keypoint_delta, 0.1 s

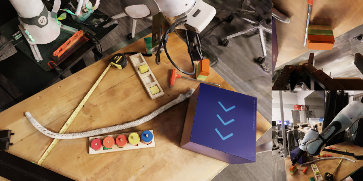R 218 480 399, 52 86 -1, 8 -4 100, 69. Camera 602, 0 89 45, 100 0 0

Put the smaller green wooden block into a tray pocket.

R462481523480511509466516497
